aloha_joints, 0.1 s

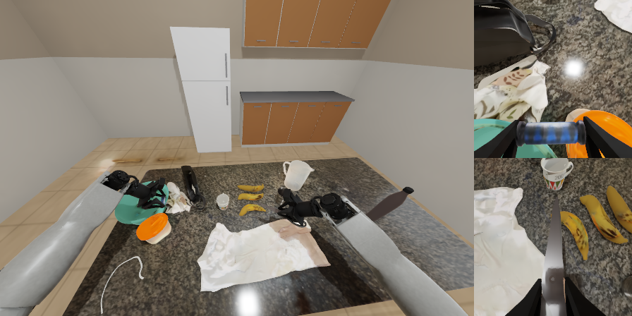R joints 4 -42 10 124 -4 -48 55, 449 -151 185, 31 63 -71, 90 -44 0, 22. L joints 7 55 -5 -96 -5 23 84, 527 402 167, 13 -49 -86, -96 -26 1, 58. Torso joints -275. Base. Camera 154 59 743, 77 -3 -64, -3 -100 1
[0.120, 0.954, -0.086, -1.668, -0.083, 0.394, 1.461, 0.64, 0.070, -0.727, 0.181, 2.163, -0.071, -0.846, 0.954, 0.25, -0.275, 0.000, 0.000, 0.000]

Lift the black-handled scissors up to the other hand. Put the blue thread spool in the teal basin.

[0.157, 1.006, -0.146, -1.603, -0.018, 0.346, 1.441, 0.57, 0.001, -0.724, 0.271, 2.146, -0.085, -0.850, 0.937, 0.17, -0.275, 0.000, 0.000, 0.000]
